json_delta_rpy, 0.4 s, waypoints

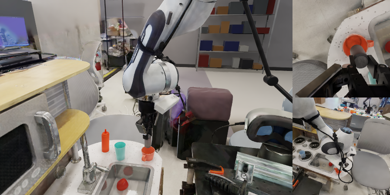R 525 -327 113, -1 0 -100, 35 94 0, 27. Camera 397 326 531, 19 -92 -35, -98 -20 0

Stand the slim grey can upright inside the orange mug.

{"arm": {"position": {"x": 1.5, "y": -1.9, "z": -19.7}, "rotation": {"roll": -0.1, "pitch": -0.4, "yaw": 0.5}, "grip": 0.00}}
